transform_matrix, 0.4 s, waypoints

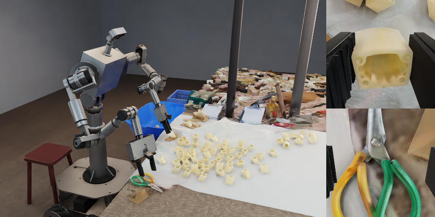R 470 -530 82, 31 -15 -94, -44 -90 0, 65. L 418 -75 96, 43 -6 -90, 19 -97 15, 36. Camera 967 -1676 858, -32 88 -34, 94 34 0
right matrix: 0.843 -0.442 0.305 0.470 -0.415 -0.897 -0.153 -0.530 0.342 0.002 -0.940 0.082; gripper: 0.065
left matrix: 0.883 0.185 0.431 0.418 0.231 -0.971 -0.056 -0.075 0.408 0.149 -0.901 0.096; gripper: 0.036

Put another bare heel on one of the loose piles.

right matrix: 0.844 -0.442 0.305 0.470 -0.415 -0.897 -0.153 -0.530 0.341 0.002 -0.940 0.082
left matrix: 0.821 0.373 0.432 0.433 0.397 -0.917 0.036 0.088 0.409 0.142 -0.901 0.103; gripper: 0.000
